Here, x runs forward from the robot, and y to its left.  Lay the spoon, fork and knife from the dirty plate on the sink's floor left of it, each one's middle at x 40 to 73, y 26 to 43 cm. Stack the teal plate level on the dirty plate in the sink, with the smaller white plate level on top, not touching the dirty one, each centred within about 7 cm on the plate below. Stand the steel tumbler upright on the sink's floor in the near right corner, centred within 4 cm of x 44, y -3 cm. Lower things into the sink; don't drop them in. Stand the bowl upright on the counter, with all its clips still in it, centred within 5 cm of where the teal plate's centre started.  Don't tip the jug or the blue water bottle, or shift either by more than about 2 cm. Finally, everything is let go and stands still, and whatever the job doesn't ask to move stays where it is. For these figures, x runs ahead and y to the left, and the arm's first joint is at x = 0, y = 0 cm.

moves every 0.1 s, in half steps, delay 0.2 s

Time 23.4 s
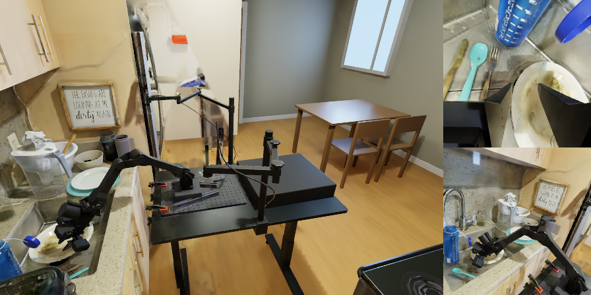C527 R325708430433568470431458559040

R499436622529504556525
R501444626529508553513
R501454629529512550514
R502460632530514548500
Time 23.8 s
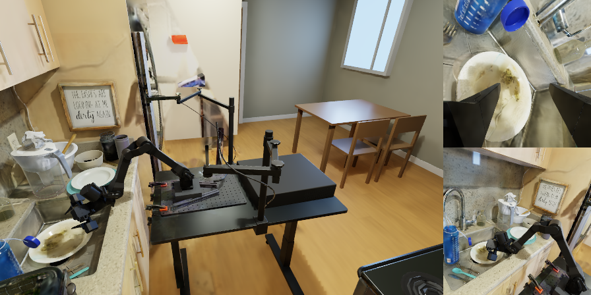C527 R324694453411543482454425547073

R505476619528516539505
R506490604524516531500
R505498569513514519500
R504500545509510511500
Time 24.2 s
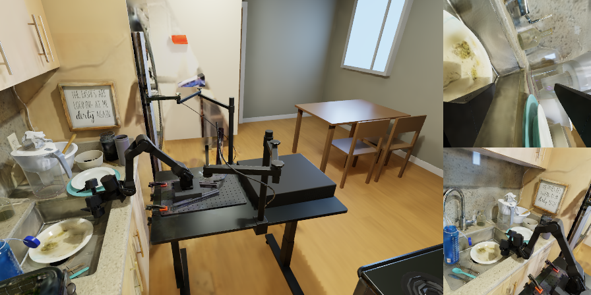C527 R324687478401516496484407533082

R502500520505504504500
R500502506
hold
hold
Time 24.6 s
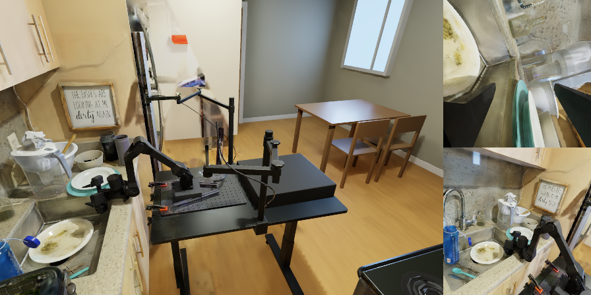C527 R325687486400509503492405529082

hold
hold
R498498514500504500500
R498498527500506500500
R497500547498510499500
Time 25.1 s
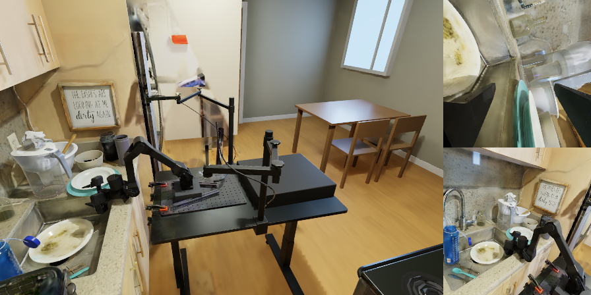C527 R325687486400509503492405529082

R497498557498512499500
R497496550499512502500
R502500535500508500500
R501498514500502500486
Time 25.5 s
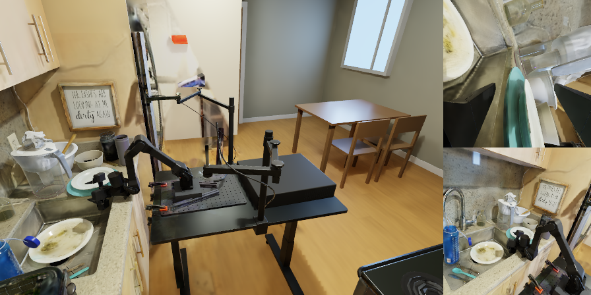C527 R324686495401509510494405530082

R500502503500500500486
R500500497500500500480
R501500496500500500487
R501500496500500500474
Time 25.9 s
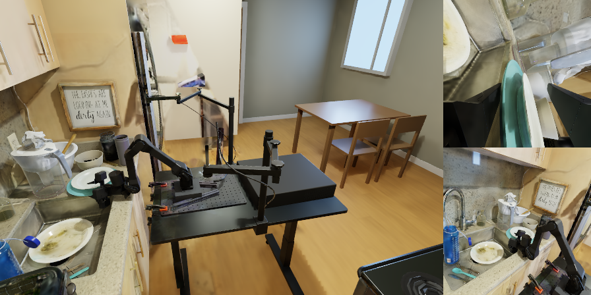C527 R324687498401509512494405530061

R500496497500500500491
R501498496500498500472
R500496497500498500491
R500496497500500500476
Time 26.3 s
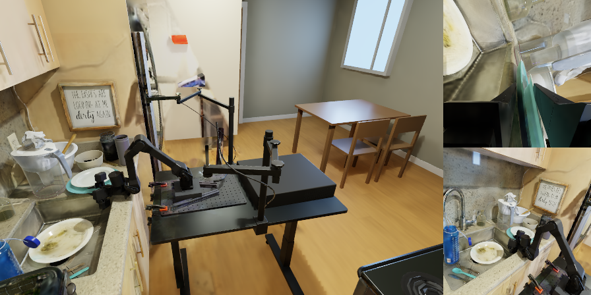C527 R324687497401510511493405530024

R500496497500500503494
hold
R500496500
R500496500
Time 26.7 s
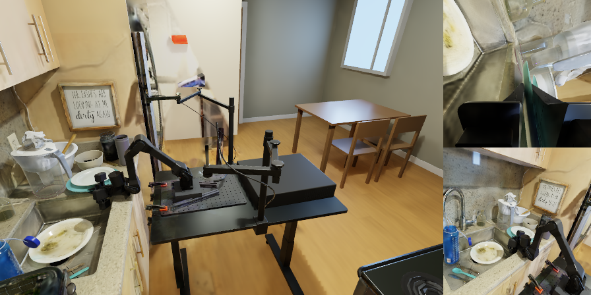C527 R325687496401510510493405530005

R500496500
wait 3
R502494494506498500496
R505492491513498497496
R506490490517496499496
R506490490518496500496
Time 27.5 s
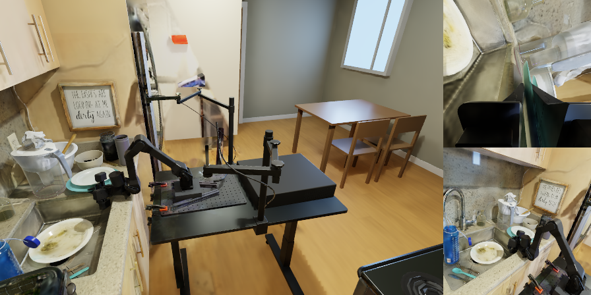C527 R325687496401510510493404528005

R506488490518496500495
R506488490517496499495
R504492495510498501494
hold
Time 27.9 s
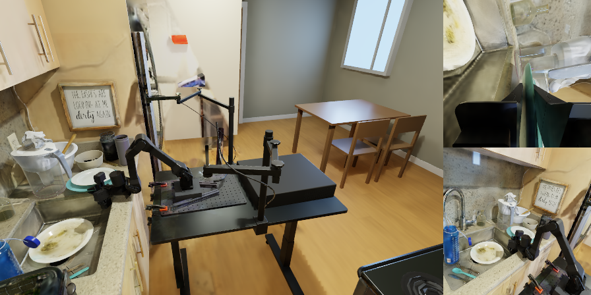C527 R326685494401510508491402516007

hold
hold
hold
R502500494
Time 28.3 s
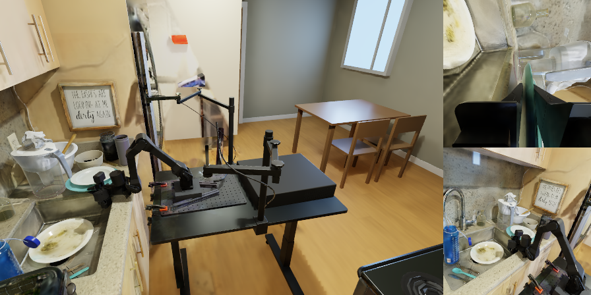C527 R326684493401510507491401513007

R506498484499498502494
R514498468496492502494
R520496454493488505494
R523498436495484506494
R522496430496484505494
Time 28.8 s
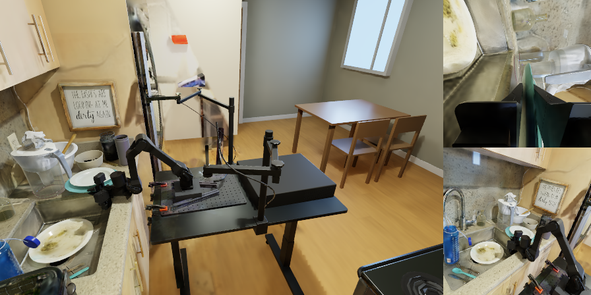C527 R328684490400509505492401515007

R519498425502482501494
R516500422506482500494
R510500422508482499494
R507502423511484499494
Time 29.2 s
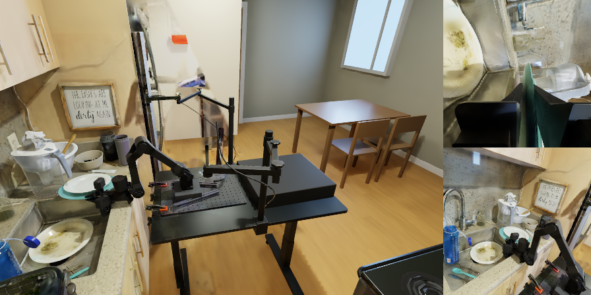C527 R332684475400506493492401515007

R506506421513484497494
R501506420514484496494
R496510424512486495494
R491512427508488494494
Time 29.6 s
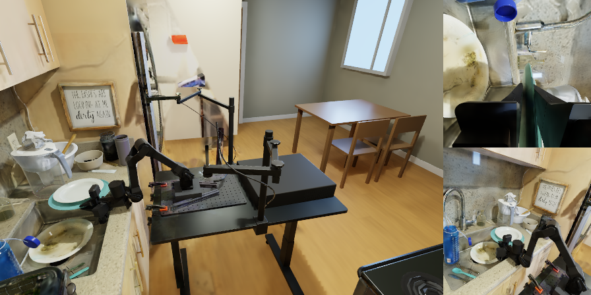C527 R334685460402509481490401506007

R484518432505490491494
R477520437503492490494
R472528446503496487494
R469532456500498484494
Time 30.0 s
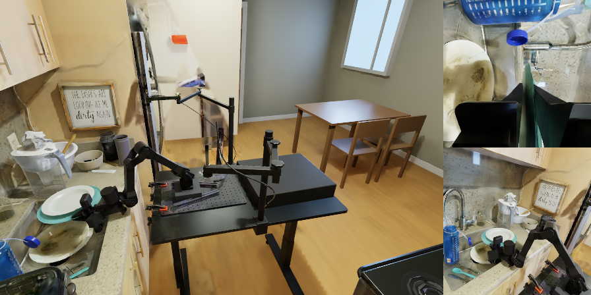C527 R332688445405516474484401499007

R467538467500500482494
R464540475498502480494
R463540482497504479494
R464538483495506481493
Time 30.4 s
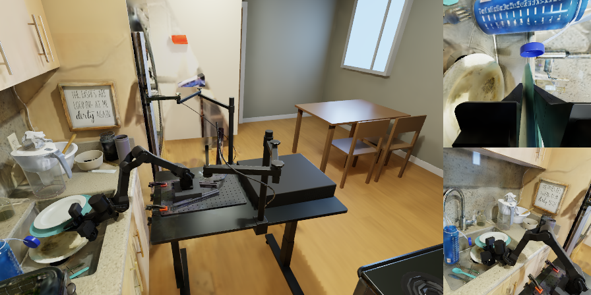C527 R326696437408527473472404498007

R467532483497506485493
R470528483499504486493
R477522484498502490493
R482518485496504492493
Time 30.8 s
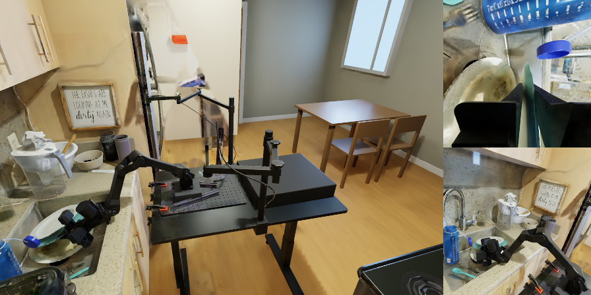C527 R320704434411538476460408502008

R485514490497504495493
R488508493
R494502495
R497498497
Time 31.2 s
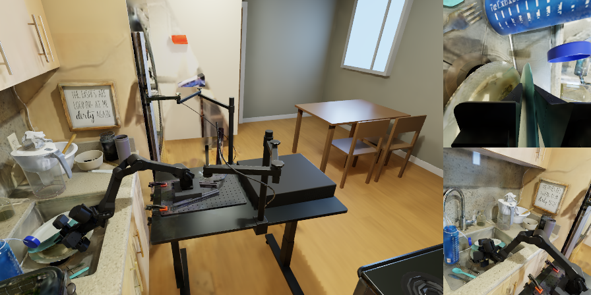C527 R316708432413543477455411504008

hold
hold
R498496499
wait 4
R496502502501500498514
R496506502501500496510
R495508503501500496529
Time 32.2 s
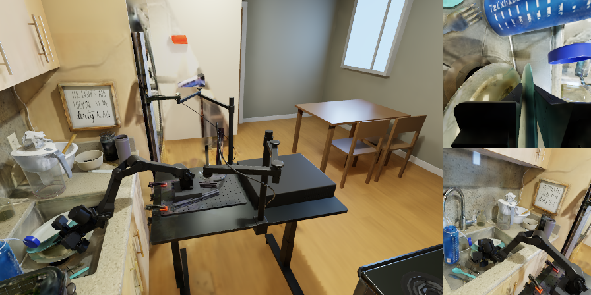C527 R316708431413543477455411504009

R493510505501500496514
R493512505501500496531
R495516503501500496517
R493520505500502494527
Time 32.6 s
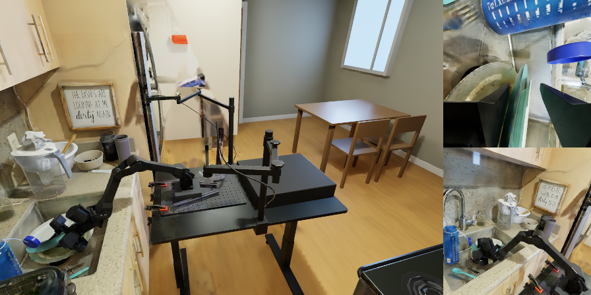C527 R314708431413544477454411503046

R496524502500502494514
R500528497501500493518
R505530491502500491506
R510528479503500490506
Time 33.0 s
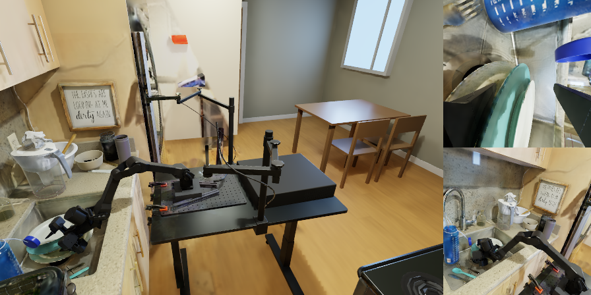C527 R313711432414546478452413504081

R516528469502500488500
R518520466502500491500
R519516469501500493500
R514518477502500491500
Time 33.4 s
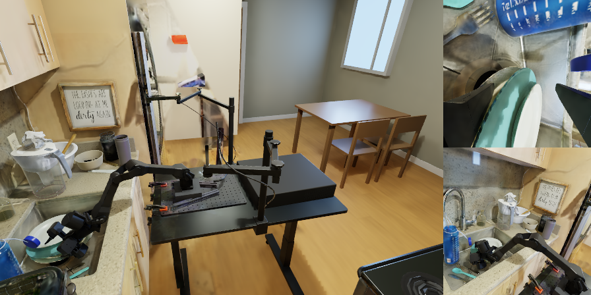C527 R315716427417552479447415503086

R510524482502500491500
R511534483503500487500
R514534477505498488500
R517522473502498491500
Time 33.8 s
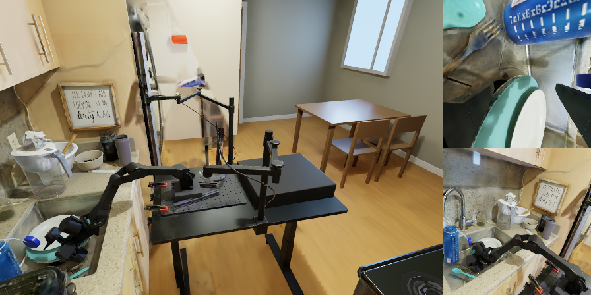C527 R316718423419555480443418502086

R520516470
R515512482
R507510495
R503512503
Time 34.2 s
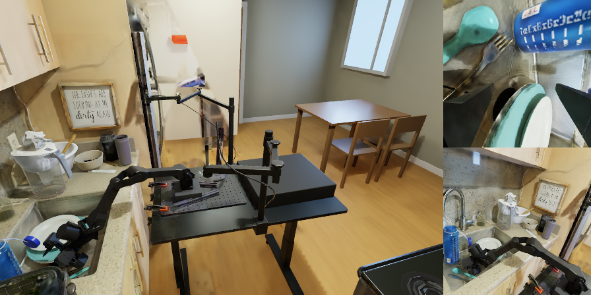C527 R319720417422558479440420501086

R503510503
R506510502
R506510502
R503506500
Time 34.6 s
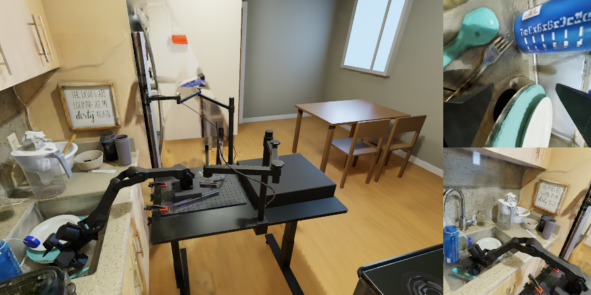C527 R319721418421558480440420501086

R502504501
R503504500
hold
hold
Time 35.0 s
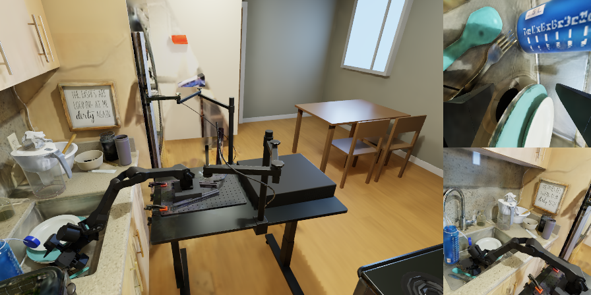C527 R319722418422559480439420501086

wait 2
R505488504498502496500
R515474504497504495500
R527444517492508491500
R538424532487512487500
R541406557482520485500
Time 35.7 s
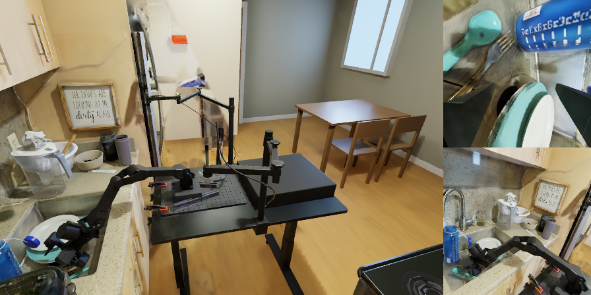C527 R321718419423561480437422503086

R541398573479526482500
R535402592479530482500
R532406599479532485500
R527416608480534486495
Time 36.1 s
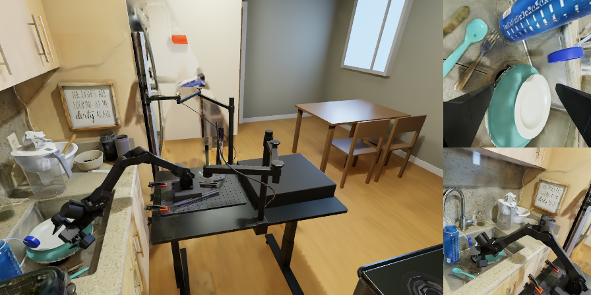C527 R329698430428567484431431523086

R523418610480536486495
R517422616479538488492
R516424618481538489500
R514430624482538490490
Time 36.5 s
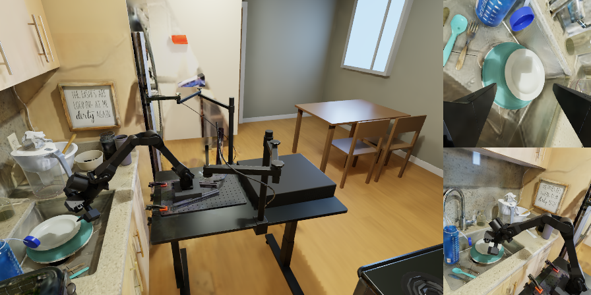C527 R333680451431572492434443549078

R515434622482536490500
R513436625482538490489
R510438625482540490500
R510438625482540493490
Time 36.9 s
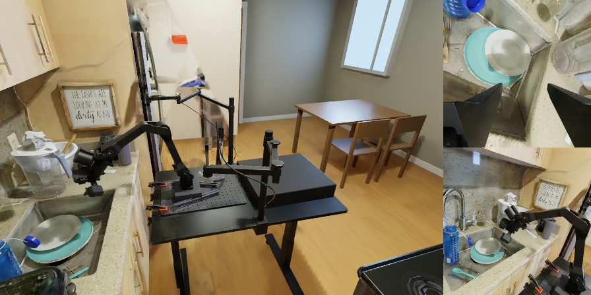C527 R336666475435576501447454572063

R508442627482540493500
R509446630481540495490
R509448630483540496500
R507454631483542496491
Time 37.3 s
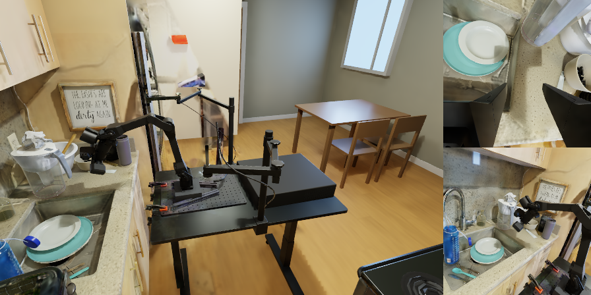C527 R337653501441580509468467589051

R507456631483542496500
R509462633481542497494
R509466635481542497500
R509472635480544502500
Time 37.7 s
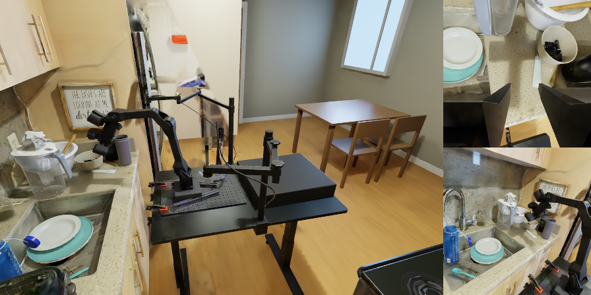C527 R338644528447583516496479598040

R508476634481544505500
R509488623482542506500
R511496611484538507500
R508504575489526507500
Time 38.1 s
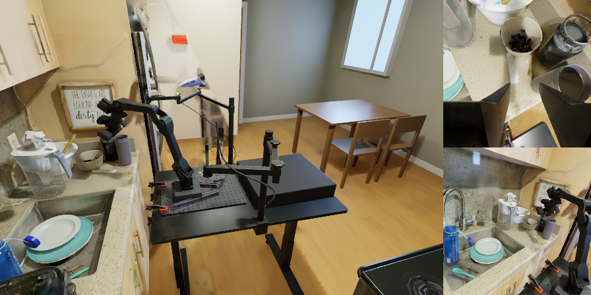C527 R339638555451585521527492596039

R504506548493516505500
R502504520496506502500
R500502506
hold
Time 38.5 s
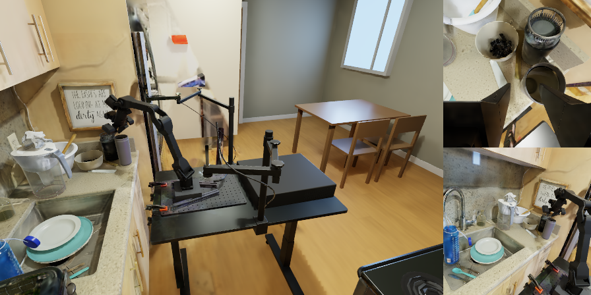C527 R341639569452585523542500591039

hold
hold
hold
R495514503
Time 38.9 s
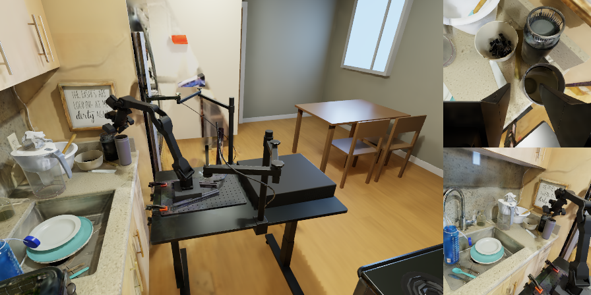C527 R341639569452585522543500590039

R492528504
R485548508
R478566510
R482556509
R488542505
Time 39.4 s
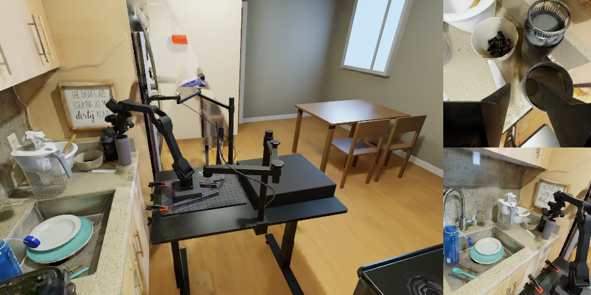C527 R339646570452585522543500590039

R495518503502500501461
R497506500502500501461
R498500499502500501476
R500498500500500500492
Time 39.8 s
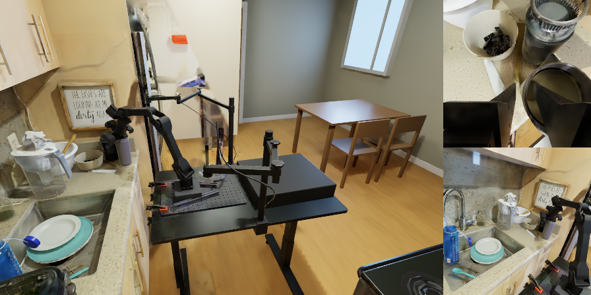C527 R337653571452585522542500591017

R500498500500500500493
R500496503502500501493
hold
R500486500
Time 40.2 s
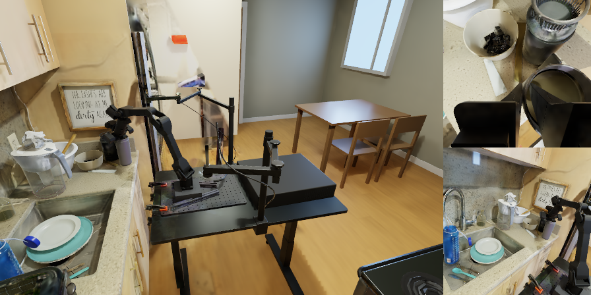C527 R337653571452585522542500591008

R498474499
R505452497
R512438492
R515446492
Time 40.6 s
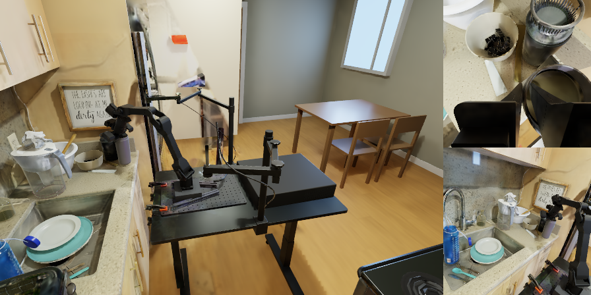C527 R337650571452585522542500591008

R515462492
R507482495
R503492500
R500498500
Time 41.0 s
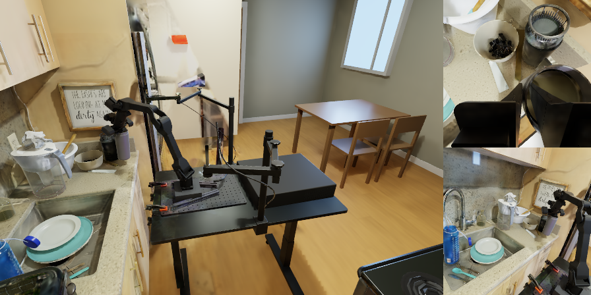C527 R339641569452585522542500591008

hold
hold
hold
hold
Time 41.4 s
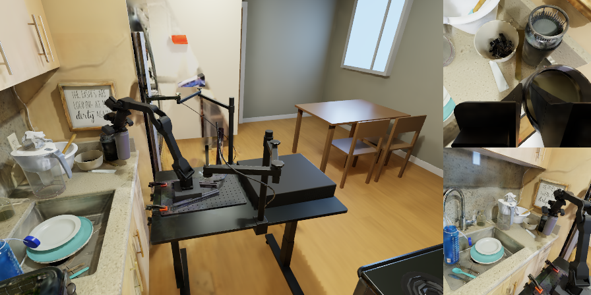C527 R339641569452585522542500591008

R500498487
R501500474498496499493
R499498442500490500493
R500500416499486502493
R500502388499476502493
